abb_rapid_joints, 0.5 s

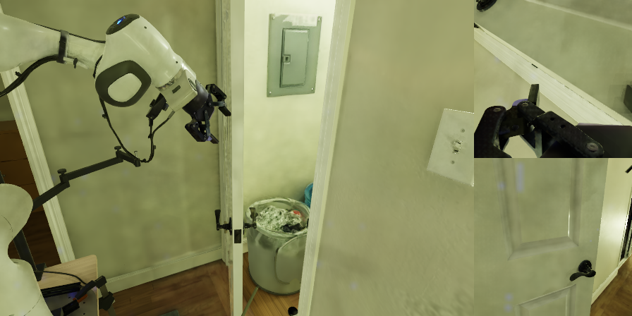R joints -13 -33 18 -141 30 151 46, 538 65 469, 67 16 -73, 62 42 66, 88. Camera 249 -585 667, 42 82 -37, 89 -46 0
MoveAbsJ [-13.5,-32.8,17.8,-141.2,30.4,150.8,45.5], vmax, fine, tool0;
g_MoveTo 88.2;

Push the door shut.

MoveAbsJ [-16.1,-10.2,18.0,-123.3,29.2,158.7,44.1], vmax, fine, tool0;
